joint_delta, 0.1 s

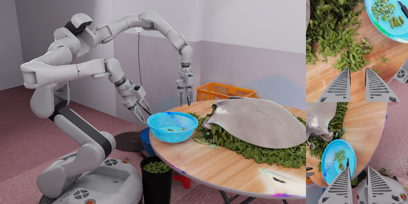R joints -31 -86 -17 -128 166 -29 -56, 465 -170 183, 37 40 -84, -21 -84 -50, 50. L joints -68 41 140 -86 -73 52 -37, 540 304 97, 3 -3 -100, -81 -59 -1, 45. Camera 1030 -1601 825, -33 88 -34, 94 35 0

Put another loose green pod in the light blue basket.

R500500500500500500500501 L516500524540541462455502
